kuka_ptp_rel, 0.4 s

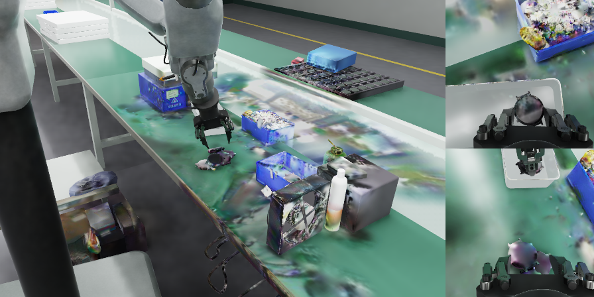R joints 25 68 -100 92 79 -28 10, 489 28 39, 30 31 -90, 94 -25 23, 58. L joints -10 -48 75 -82 -115 32 -37, 544 197 23, 33 -6 -94, -18 -98 0, 44. Camera 162 -858 530, 32 82 -47, 93 -36 0

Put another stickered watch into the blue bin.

R: PTP_REL {A1 0.58, A2 2.63, A3 -3.54, A4 -1.65, A5 2.53, A6 3.57, A7 0.81}
R: GRIP(32.9)
L: PTP_REL {A1 -2.87, A2 -0.52, A3 4.92, A4 -0.15, A5 -1.88, A6 -2.46, A7 1.59}
L: GRIP(59.5)
